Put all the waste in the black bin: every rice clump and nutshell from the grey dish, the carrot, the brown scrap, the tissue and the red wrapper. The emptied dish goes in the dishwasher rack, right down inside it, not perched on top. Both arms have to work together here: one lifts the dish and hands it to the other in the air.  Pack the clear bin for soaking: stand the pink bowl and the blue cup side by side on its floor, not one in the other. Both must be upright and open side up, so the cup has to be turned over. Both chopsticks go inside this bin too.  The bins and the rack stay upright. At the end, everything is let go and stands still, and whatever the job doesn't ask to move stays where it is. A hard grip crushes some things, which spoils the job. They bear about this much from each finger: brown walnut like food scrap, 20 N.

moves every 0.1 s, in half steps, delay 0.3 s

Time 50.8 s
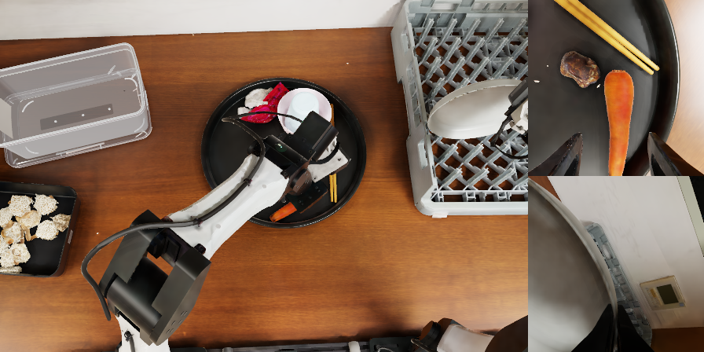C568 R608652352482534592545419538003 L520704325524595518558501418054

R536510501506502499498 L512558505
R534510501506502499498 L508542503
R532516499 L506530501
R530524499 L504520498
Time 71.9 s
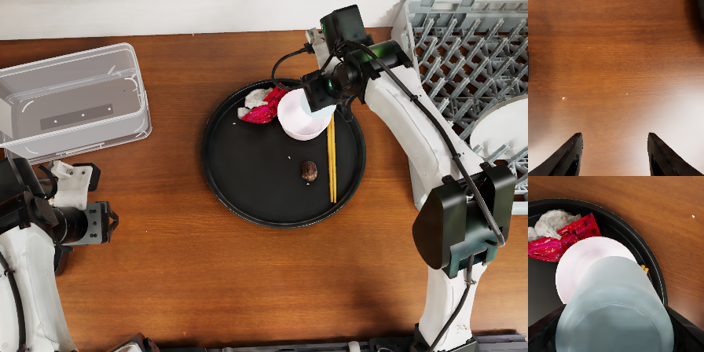C568 R534683369487590542594498534064 L433690307516594529599483499048

R580426469511502507500 L561512529491480511500
R580432469511502507500 L559512531491480513500
R579434467511502507500 L559512533491480513500
R577436465511502507500 L558510541495480512500
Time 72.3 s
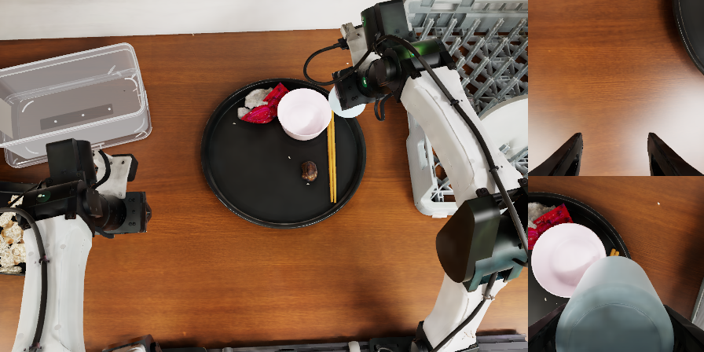C568 R546678366488590543595498530064 L446691310515596526599485499048

R575436465511502507500 L558502549499480514500
R575436465510502505500 L561500551501480514500
R575436465512500505500 L563502553503480514500
R573438466512500505500 L563502553505480514500
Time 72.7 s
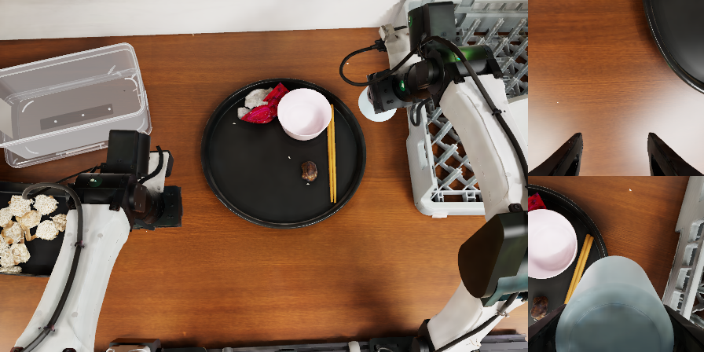C568 R560675361489590543597499526064 L459693312512597520599488501048

R569440466512500505500 L565502553507482513500
R563442468512500505500 L567504554509482513500
R544448474512498505500 L569506554509484513500
R526452480510496505500 L571506554509484513500
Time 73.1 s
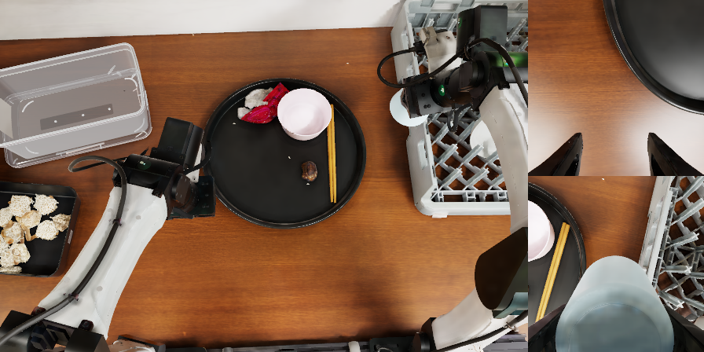C568 R574671357491590544598499522064 L472694316508598518600491503048

R507456485510494505500 L573508554511484513500
R499456490512496505500 L573508554513484511500
R497454494512496503500 L573510552515484511500
R497454492512498503500 L575512554517484509500
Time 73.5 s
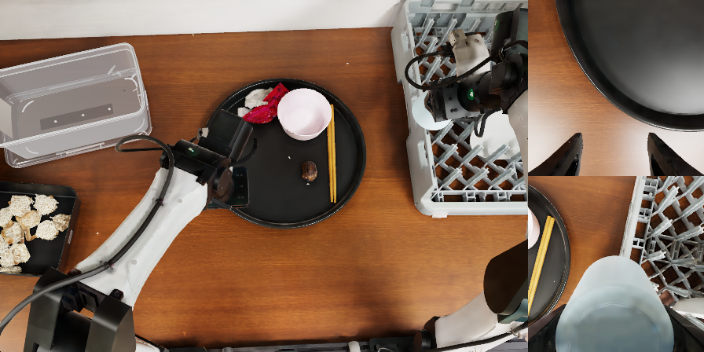C568 R580670354491590543598500521064 L487696321504598519600495504048

R497454494512498503500 L577514554517486509500
R497454494512498503500 L577514554517486509500
R497454494512498503500 L577516554515490509500
R497454494514498503500 L579518553515494507500
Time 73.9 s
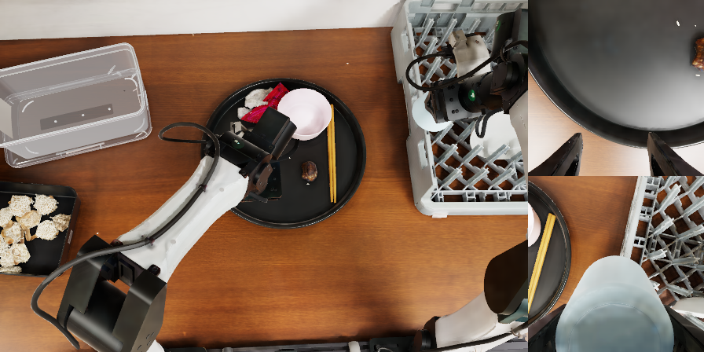C568 R580670354490590543598500522064 L498698325502597522600497505048

R497454494514498503500 L574520548515496507500
R499454494512498503500 L549516538513494507500
R497454494512498503500 L543516534511496507500
R497454494514498503500 L539512537511498507500
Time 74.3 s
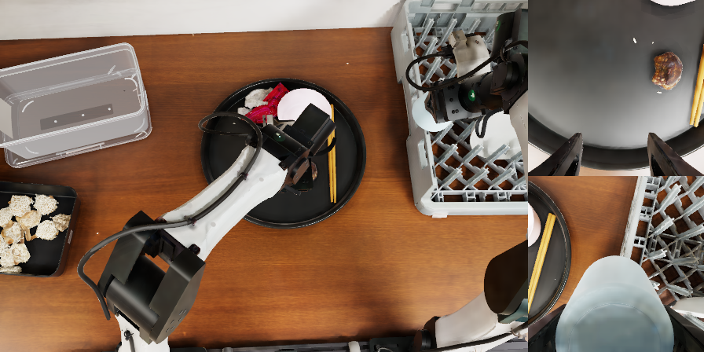C568 R580670354490590543598500522064 L512700330502597526600497504048

R497454494514498503500 L541516535509500507500
R497454494512498503500 L534518527507500507500
R497454494512498503500 L524518522507498507500
R497454494512498503500 L520516520507498507500
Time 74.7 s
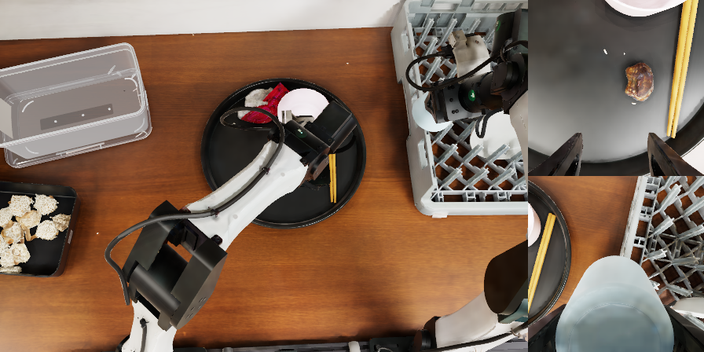C568 R580670354490590543598500522064 L519701333503596527600496502048

R497454494512498503500 L520516520507498507500
R497454494514498503500 L522516520507500507500
R497454494514498505500 L522518518507500509500
R497454494512498505500 L520518518507500509500
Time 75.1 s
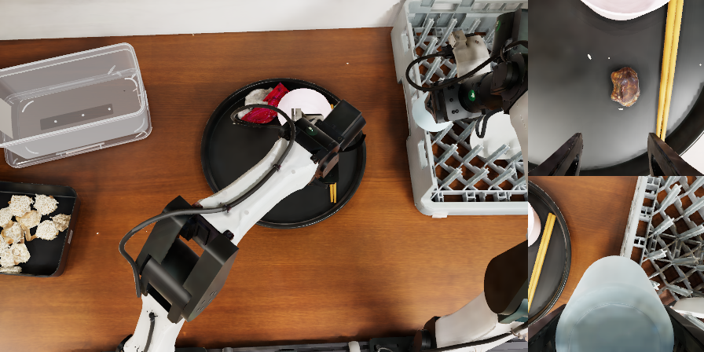C568 R580670354490590543598500522064 L522702334504596528600496501048

R497454494512498503500 L518516519507500509500
R499454494514500503500 L512514517507498509500
R499454494514500503500 L508514517507498507500
R499454494512500503500 L503514516507498507500
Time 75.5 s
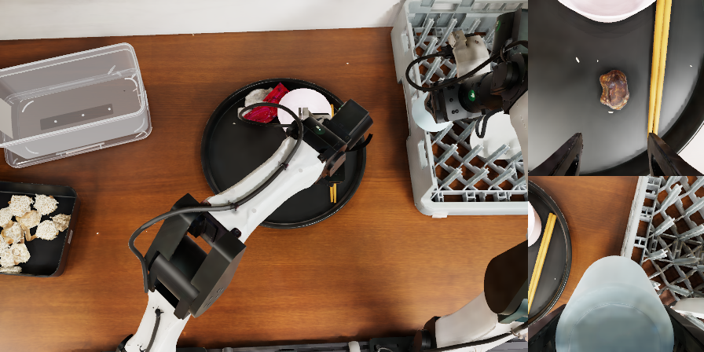C568 R580670354490590543597500522064 L525703335504596527600496500048

R499454494512500503500 L503514516507498507500
R499454494512500503500 L503514516507498507500
R500454496512500503500 L503514516507498507500
R500454496512500503500 L503514516507498507500
R500458496512500503500 L503514516507498507500
R500460498512500503500 L503514516507498507500
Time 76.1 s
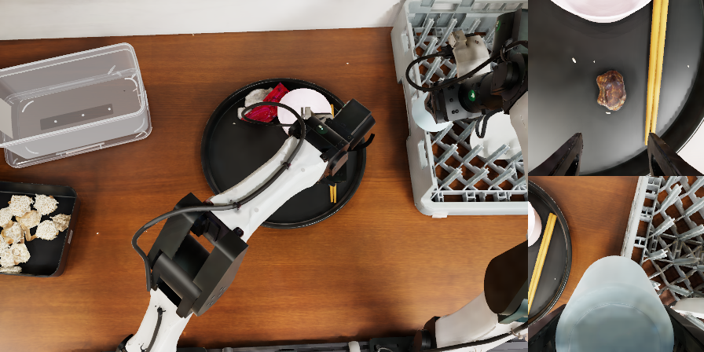C568 R580670354490590543597500522064 L525703335504596527600496500048

R500462498512500503500 L503512514507498507500
R500464498510498503500 L503506512505498506500
R500466498510498503500 L505498508
R500466498510500503500 L503496506
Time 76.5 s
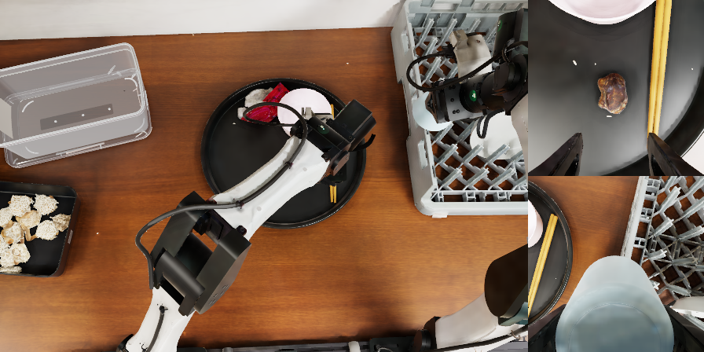C568 R580669353490589544597500522064 L525705336501596528600499500048

R500466498510500503500
R500466498510500503500
R500466498510500503500
R500466498510500503500
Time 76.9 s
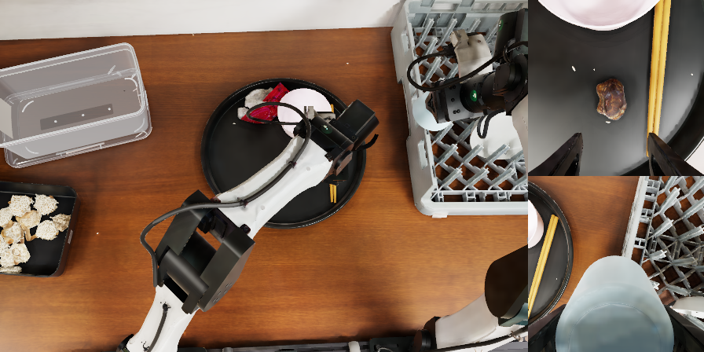C568 R580669353490589544597500522064 L525704337501595530600499500048

R500466498510500503500
R500470500508500501500
R500480500506498501500
R500490504
R500492504
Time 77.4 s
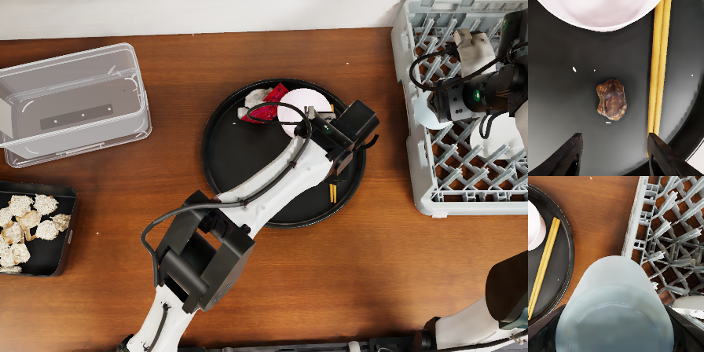C568 R580666353489588546597500522064 L525704337500595530600500500048

R500492504
R500492504
R500492504
R500492504 L500510504
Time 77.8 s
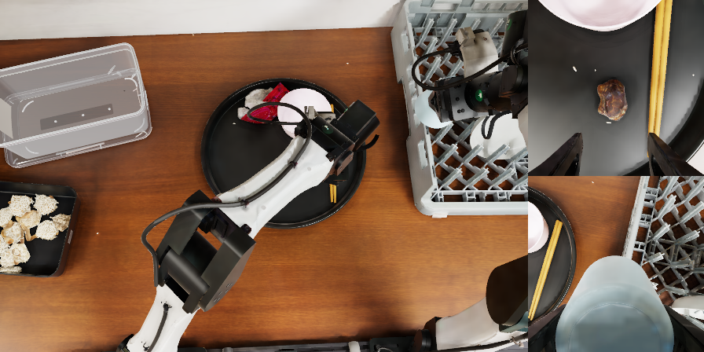C568 R580665353488587547597501523064 L525705337500595530600500500048

R500492504 L499518508500498500500
R500494502 L497536514498496500500
L496546520
L496544518498496502500
L491538517
L492532519
L492522521
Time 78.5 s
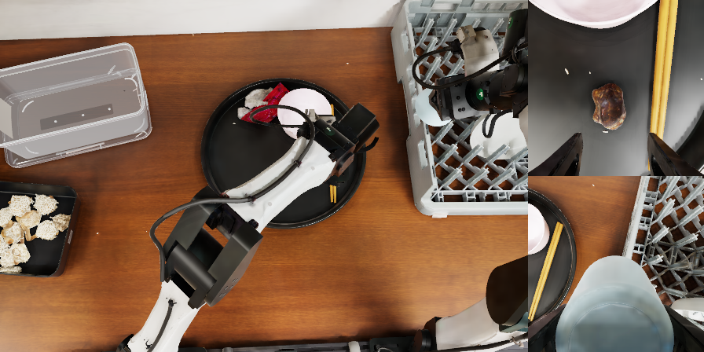C568 R580665353488587548597501523064 L526712338498596528600502501048

L490518521
L489516517500496500500
L487520515
L487520517
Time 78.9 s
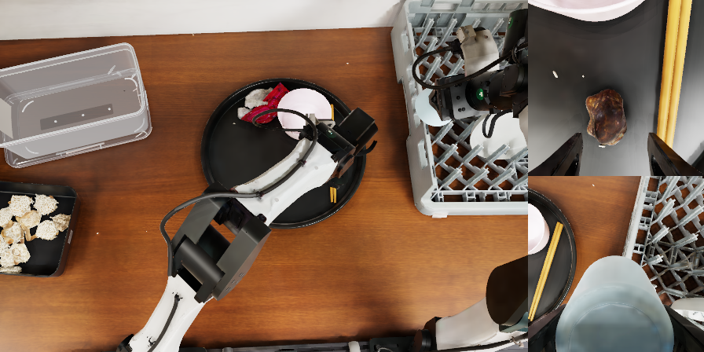C568 R580665353488587548597501523064 L527715339498596528600502501048

L489514517
L492508519
L491506517
L491504515
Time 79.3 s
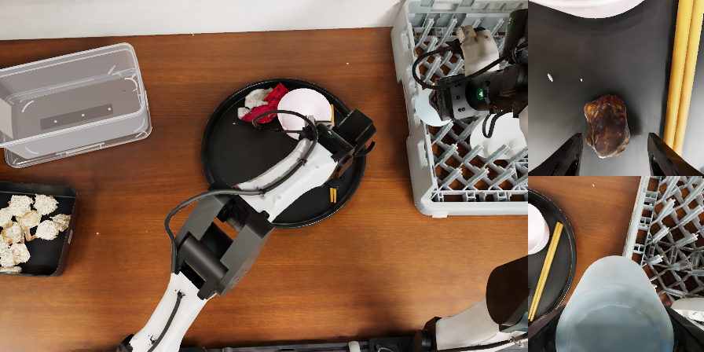C568 R580665353488587548597501523064 L526718339497596527600503501048

L491500515
L491500515
L491500515
L491500515
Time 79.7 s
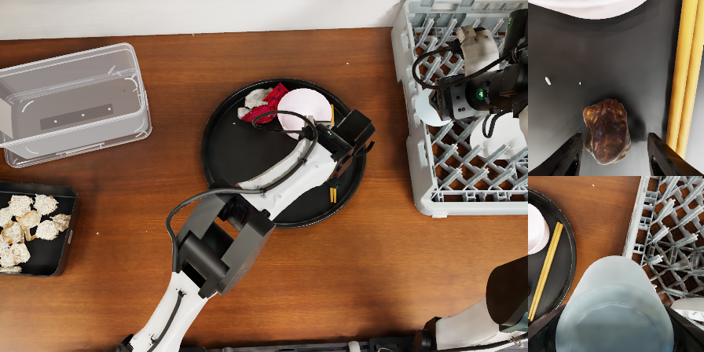C568 R580665353488587548597501523064 L526719339497596527600503502048

L491500515
L491500515
L493500511
L496502504
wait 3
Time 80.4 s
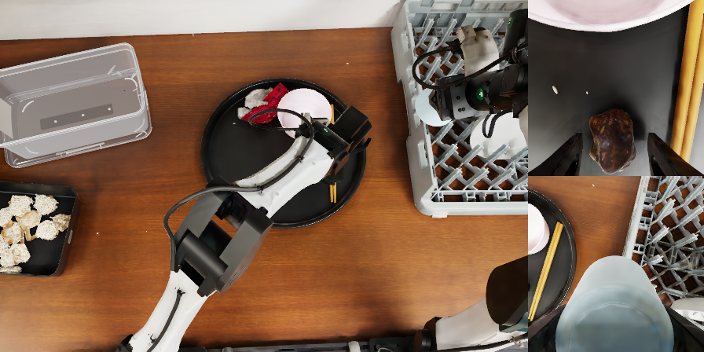C568 R580665353488587548597501523064 L525719341497596528600502503048

L500502498498502500495
L498502498498502500495
L500502498498502500495
L498502498498502500495
L500502498498502500495
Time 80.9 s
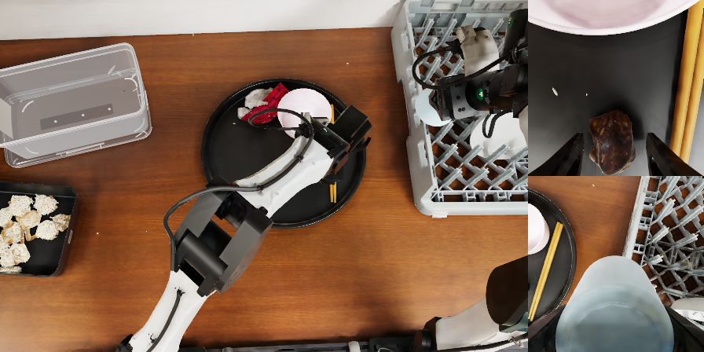C568 R580665353488587548597501523064 L525719341497596528600502503044

L500502498498502500495
L500502498498502500495
L500502498498502500495
L500502498498502500495
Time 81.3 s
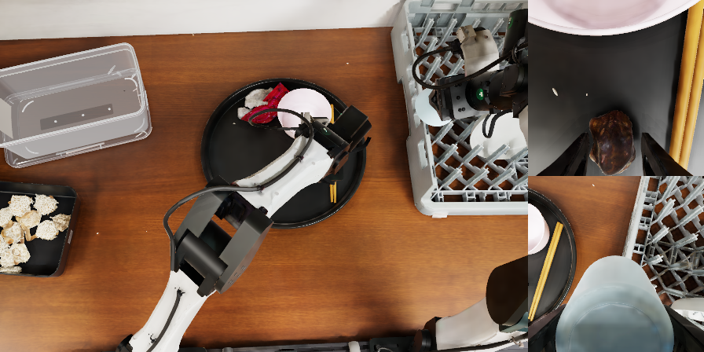C568 R580665353488587548597501523064 L525719341497596528600502503037

L500502498498502500495
L500500498498502500495
L500500498500500500495
L502500498500500500495
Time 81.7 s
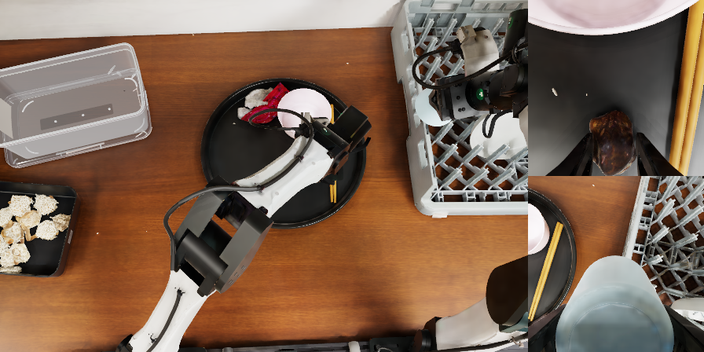C568 R580665353488587548597501523064 L525719341497596528600502503030

hold
hold
hold
hold
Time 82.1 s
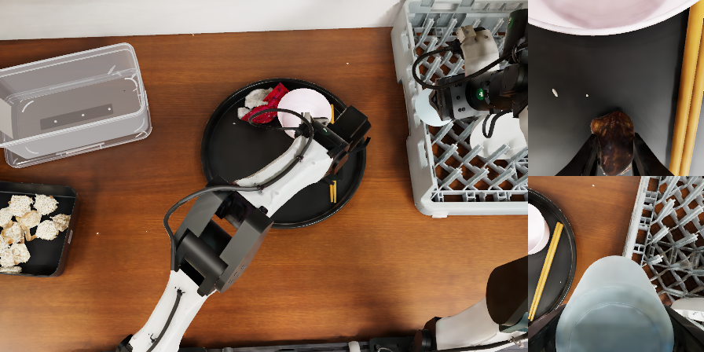C568 R580665353488587548597501523064 L525719341497596528600502502024

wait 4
L500488498
L500478498502500498500
L498454498506500495500
L498430498509500491500
L479418492509502491500
L461412487511502491500
L438424481510504495500
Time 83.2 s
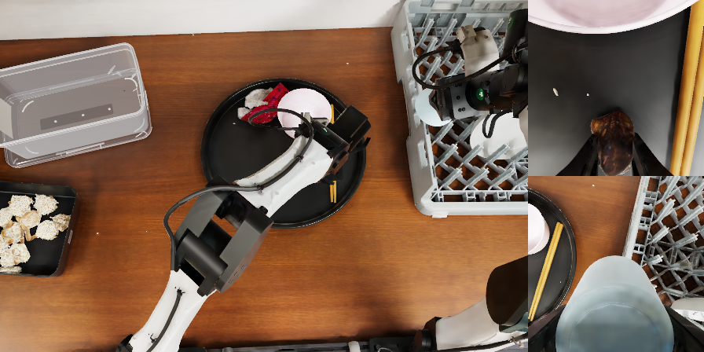C568 R580665353488587548597501523064 L525718341497596528600502502024

L424444481508506497500
L416456477506506499500
L416460475506508499500
L417456473506508497500
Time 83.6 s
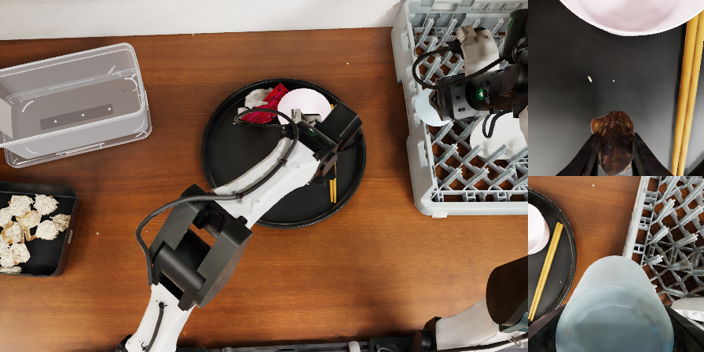C568 R580665353488587548597501523064 L517709338499595531600500502024

L419454473506510497500
L421456473506510497500
L423458473506512497500
L425460470506512497500
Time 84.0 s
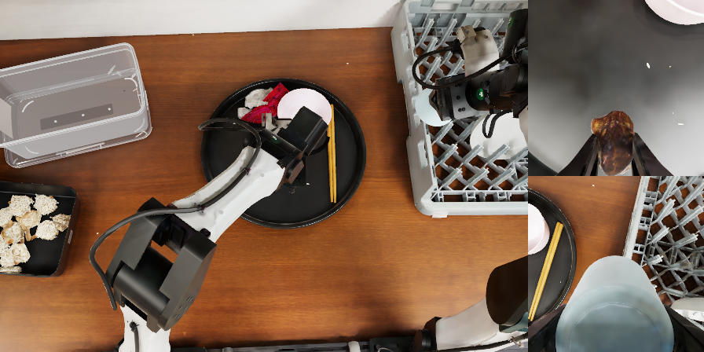C568 R580665353488587548597501523064 L501705334498595532600502500024

L423462471506512497500
L423462469506512497500
L425464468504512500500
L427466468504512500500
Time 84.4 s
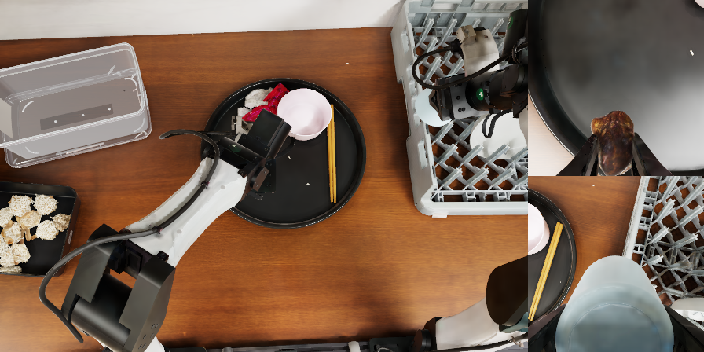C568 R580665353488587548597501523064 L489701330498594534600503498024

L425470466502512500500
L424472460500512500500
L424474460500514500500
L426476460502516500500
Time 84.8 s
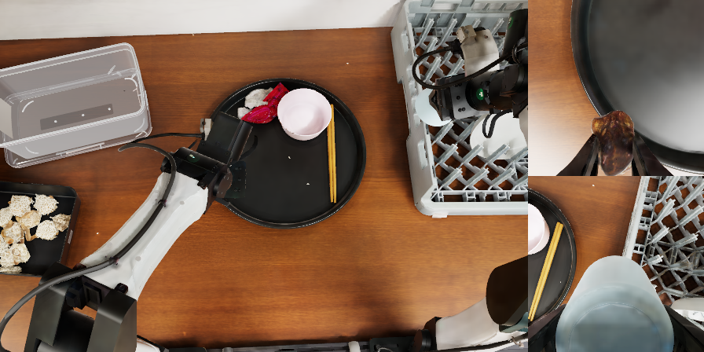C568 R580665353488587548597501523064 L473696327498593535600504496024

L426478460502516500500
L428482460500516500500
L430484460500516500500
L432486460500516500500
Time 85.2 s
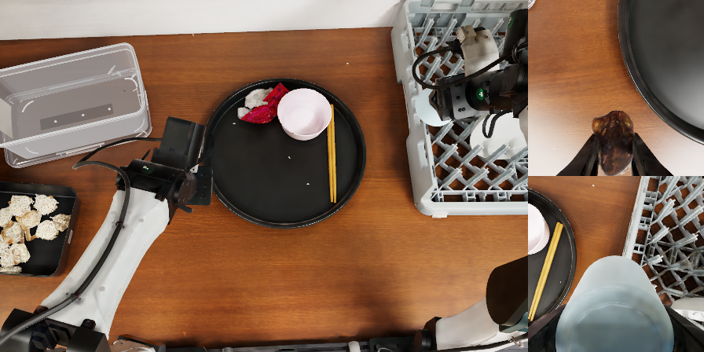C568 R580665353488587548597501523064 L460693323497593536600506495024

L432488460500518500500
L432490460500518500500
L434492462500518500500
L436496461502520500500
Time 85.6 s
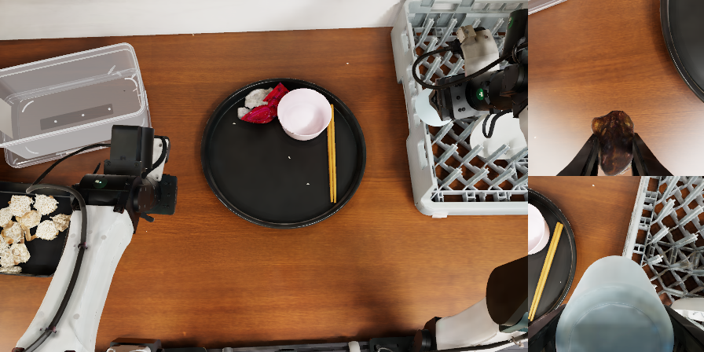C568 R580665353488587548597501523064 L444690318496593535599507493024

L437500463502520500500
L438502461502520500500
L441504463502522498500
L441508465502522498500
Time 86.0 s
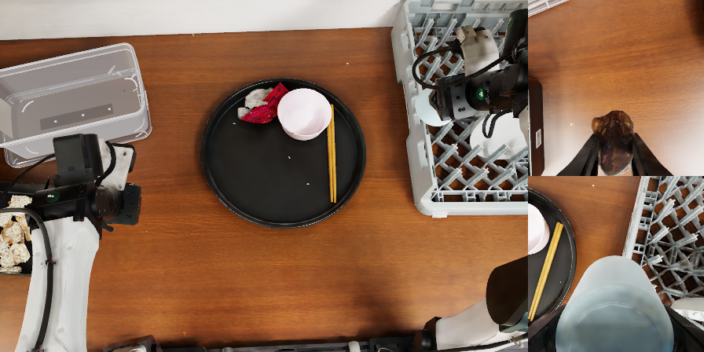C568 R580665353488587548597501523064 L431690314495594535599509491024

L443512467502522498500
L445520471500522498500
L443524473502520498500
L442522477502520500500
